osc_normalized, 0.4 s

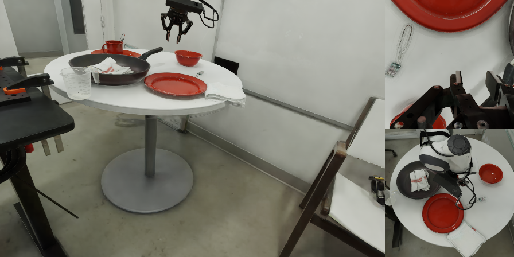R 725 -65 165, 5 22 -97, -74 66 11, 36. Camera 26 -760 307, 69 51 -51, 65 -75 13

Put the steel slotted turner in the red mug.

[0.197, -0.397, -0.302, 0.039, -0.289, -0.460, 0.19]
